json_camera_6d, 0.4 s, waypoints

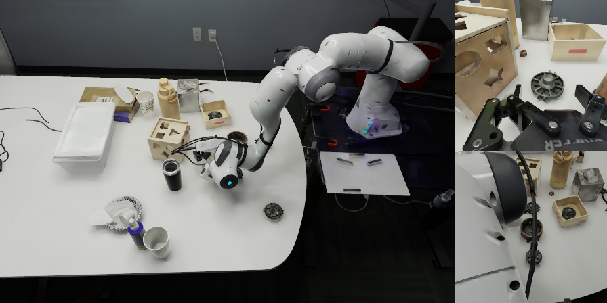R -93 -25 1438, -29 -40 87, 95 -22 22, 88. Camera 1140, 0 -64 -77
{"arm": {"position": [-0.093, -0.025, 1.438], "rotation": [-0.103, -0.890, -0.443, 0.951, -0.220, 0.219], "gripper": 0.088}}

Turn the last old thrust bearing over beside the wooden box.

{"arm": {"position": [-0.091, -0.027, 1.443], "rotation": [-0.121, -0.882, -0.456, 0.956, -0.227, 0.186], "gripper": 0.087}}
